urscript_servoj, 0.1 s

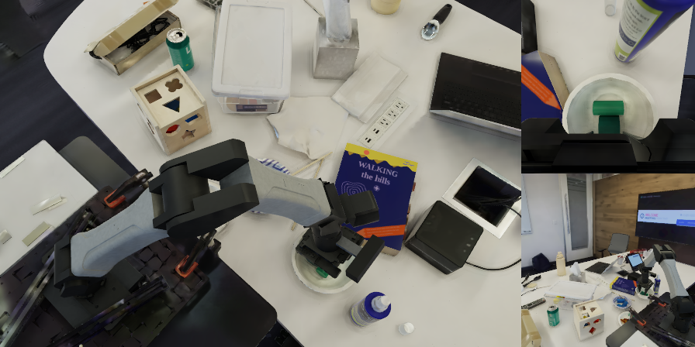R joints -37 142 94 -32 13 52, 361 -276 58, 1 -28 -96, -100 0 -1, 52. Camera 86 -343 932, 34 29 -89, 65 -76 0
servoj([-0.6445, 2.4831, 1.6445, -0.5549, 0.2234, 0.9095])
rq_move(77)

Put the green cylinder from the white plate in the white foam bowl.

servoj([-0.6410, 2.4197, 1.6263, -0.6207, 0.2361, 0.9159])
